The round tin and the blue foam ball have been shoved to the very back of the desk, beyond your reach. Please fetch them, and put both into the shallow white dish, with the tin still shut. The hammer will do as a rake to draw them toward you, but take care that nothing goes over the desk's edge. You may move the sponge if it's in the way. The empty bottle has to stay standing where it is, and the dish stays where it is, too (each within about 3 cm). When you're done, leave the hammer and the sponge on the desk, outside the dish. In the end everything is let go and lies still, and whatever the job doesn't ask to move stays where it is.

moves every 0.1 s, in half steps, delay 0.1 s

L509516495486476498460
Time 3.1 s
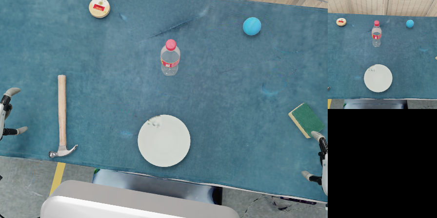C579 R600716260447572545505450587105e604644182 L395724293545577545496451587105e368653218

L519530490472452497460
L540532483466446488470
L543530487468446485485
L543530491470444487495
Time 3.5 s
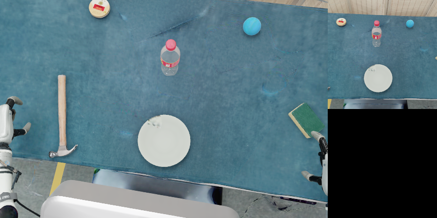C579 R600716260447572545505450587105e604644182 L396732290527588540462472588048e372661222

L545530493470444487500
L547530493470446487500
L543532493471446491500
L540534494471444493500
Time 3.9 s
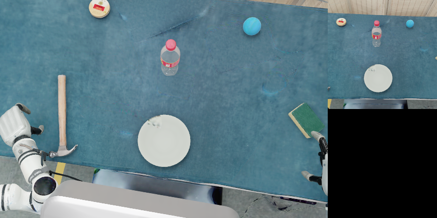C579 R600716260447572545505450587105e604644182 L401738287517595527427493568048e385676238

L537534492469444493500
L533534490467444494500
L524522501470446499500
L526532495472446497500
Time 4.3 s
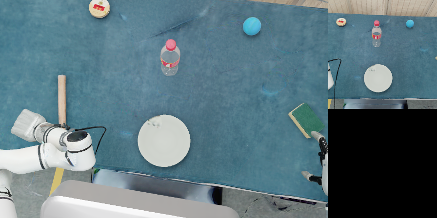C579 R600716260447572545505450587105e604644182 L406745285513598512408508538048e402679252

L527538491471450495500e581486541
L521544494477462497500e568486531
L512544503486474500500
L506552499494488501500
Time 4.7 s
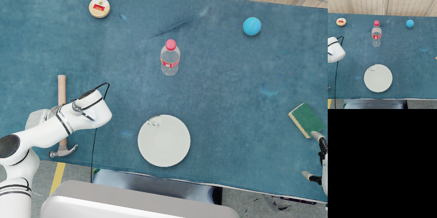C579 R600716260447572545505450587105e604644182 L410753283514599498401514505048e416678258

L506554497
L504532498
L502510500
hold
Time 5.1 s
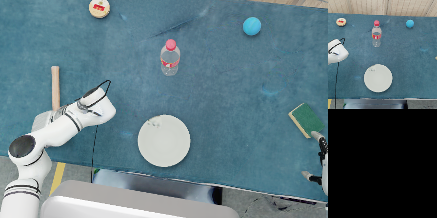C579 R600716260447572545505450587105e604644182 L411761283514599497401514501048e422681258

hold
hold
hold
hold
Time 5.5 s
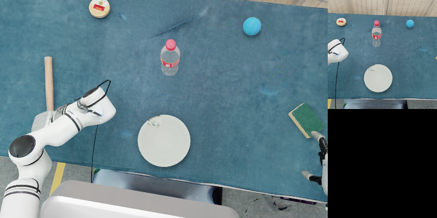C579 R600716260447572545505450587105e604644182 L411761283514599497401514501048e422681258

hold
L490488515500502498500
L477478531500506496500
L465478546504508496500
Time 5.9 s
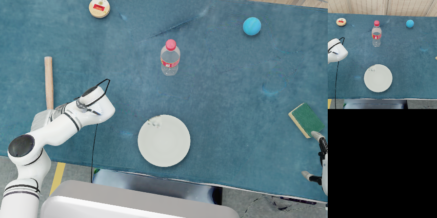C579 R600716260447572545505450587105e604644182 L409759286515599495401515505048e420680259

L463486548505510493500
L461496547503512494500
L461504547503512494500
L466512540504508496500
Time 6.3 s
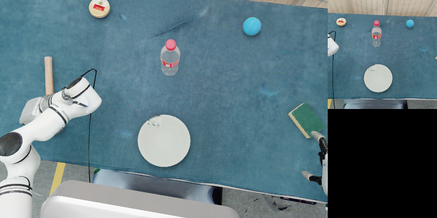C579 R600716260447572545505450587105e604644182 L404758294519598495403519513048e416677260

L469516532504504498500
L482510516
L494504505
hold
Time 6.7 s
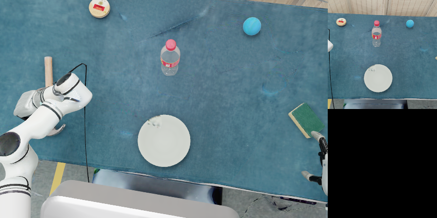C579 R600716260447572545505450587105e604644182 L399760300520598497404521517048e416676260

hold
hold
L502506498
L502512498
L500514498
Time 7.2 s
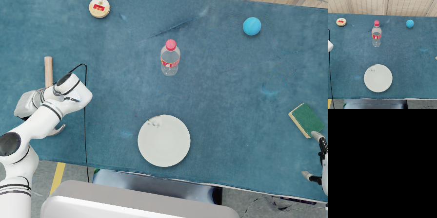C579 R600716260447572545505450587105e604644182 L399761299521598496404521517048e416677259

L500514500
L500514500
L500512500
L500512500
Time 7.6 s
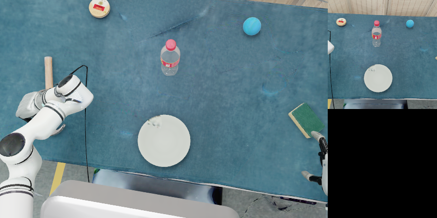C579 R600716260447572545505450587105e604644182 L399764299521598497404521516048e418678259

L500512500
L500512500
L500512500
L500512500
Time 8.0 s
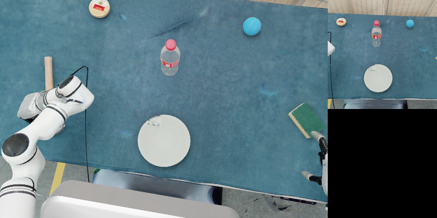C579 R600716260447572545505450587105e604644182 L399767299521598497404521516048e419679259

L500512500
L500512500
L500512500
L500512500
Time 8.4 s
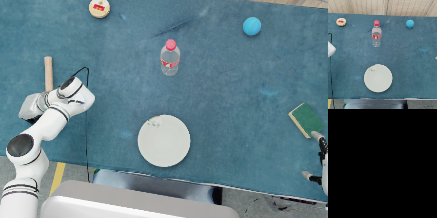C579 R600716260447572545505450587105e604644182 L399769299521598497404521516048e421680259

L500512500
L500512500
L500512500
L500512500
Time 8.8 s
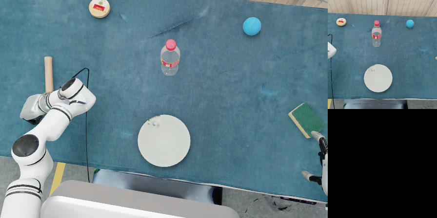C579 R600716260447572545505450587105e604644182 L399771299520598496404521516048e423681258

L500500500
L500500500500500500505
hold
hold
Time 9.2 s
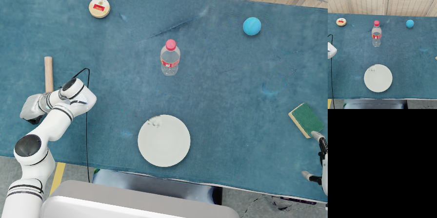C579 R600716260447572545505450587105e604644182 L399772299519598496403520516047e425682258

L502502500500500500460
L502504500500500500460
L500506500500500500481
L500510500500500498483
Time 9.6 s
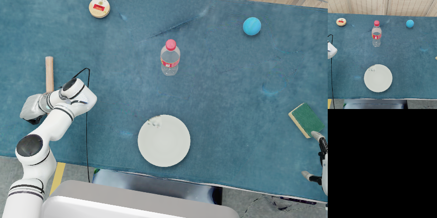C579 R600716260447572545505450587105e604644182 L399772299519598496403519516021e425682258

L502510500500500498483
L504510498500500498483
L504510498
L504508498
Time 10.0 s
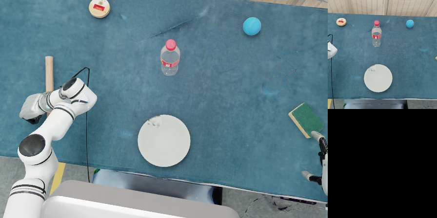C579 R600716260447572545505450587105e604644182 L398772300519598496403519516021e426682258

L504508498
L504510498
L504510498
L504508498
L504508498
L504510498
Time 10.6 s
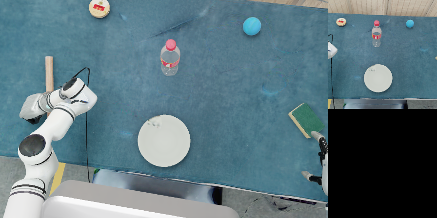C579 R600716260447572545505450587105e604644182 L398772300518598496403519517021e425681258

L510480501500506498490
L516450502502514498490
L509444507500532500490
L499460508500544502500
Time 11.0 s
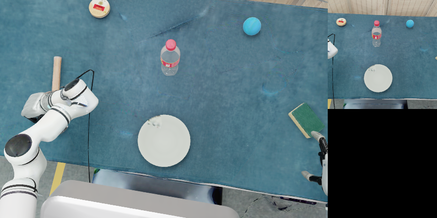C579 R600716260447572545505450587105e604644182 L402766300520598494405521525000e418680258

L505478506502554502500
L507486505502558502500
L500500500500500500500
L500500500500500500500
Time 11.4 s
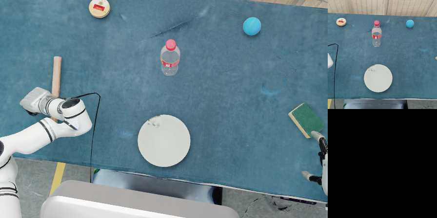C579 R600716260447572545505450587105e604644182 L403762301517598490418520553000e405677255

L508498501500514500500
L502500498500508500500
L492498501
L494498501
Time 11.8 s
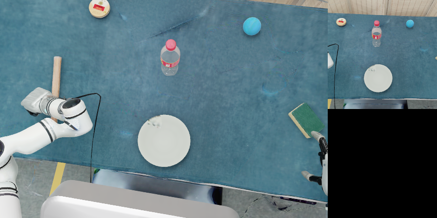C579 R600716260447572545505450587105e604644182 L405762301517598489420520556000e406677256

L494498501
L492500519505504507540
L490500537508508515540
L499504544508510517540
L501504544508510517534
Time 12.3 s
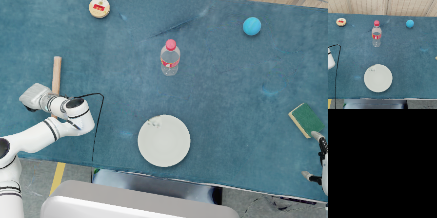C579 R600716260447572545505450587105e604644182 L402762306509599492420512559037e409678256

L500510538508508515523
L502514532508508515510
L504528518503506508505
L505540506
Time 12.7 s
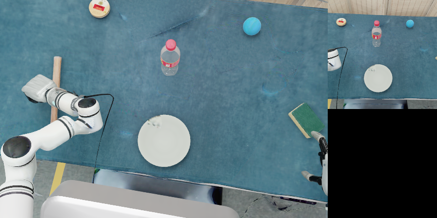C579 R600716260447572545505450587105e604644182 L401765314497600498423499564061e418682257

L514536496
L525528493500498500500
L543516491
L553508488500498500500
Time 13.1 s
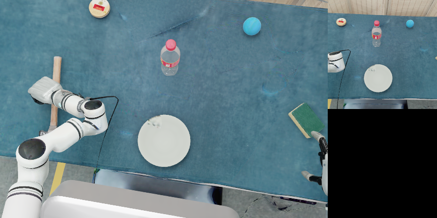C579 R600716260447572545505450587105e604644182 L404770313497600497423499564061e424685256

L558504483500496500500
L558504481
L554504476500494498500
L547504471500492498500
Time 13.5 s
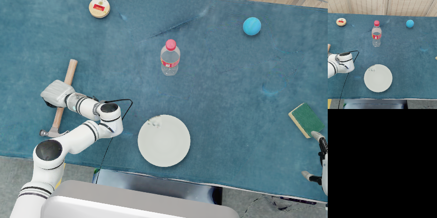C579 R600716260447572545505450587105e604644182 L414770310497600498421499561062e432686256

L533502468498492500500
L520502467498492500500
L491502473500492498500
L469502475500492498500
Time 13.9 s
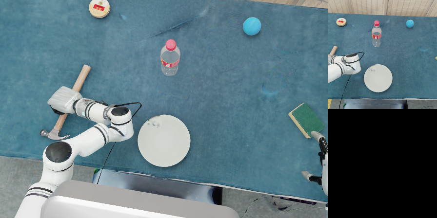C579 R600716260447572545505450587105e604644182 L419771304497600498418499557062e436687255

L455498475498490500500
L459496472500490502500e462490506
L478498482e479490506
L489496495
